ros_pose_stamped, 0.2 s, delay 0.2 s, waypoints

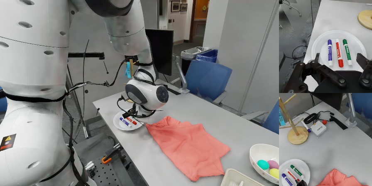R 372 283 127, -10 73 -67, 99 15 2, 89. Camera 93 -329 639, 43 75 -49, 85 -53 -6
pose: {position: {x: 0.3716, y: 0.2830, z: 0.1270}, orientation: {x: -0.593, y: -0.696, z: -0.270, w: 0.302}}
gripper: {position: 0.0886}

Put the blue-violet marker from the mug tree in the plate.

pose: {position: {x: 0.3639, y: 0.2791, z: 0.1321}, orientation: {x: -0.591, y: -0.697, z: -0.264, w: 0.310}}
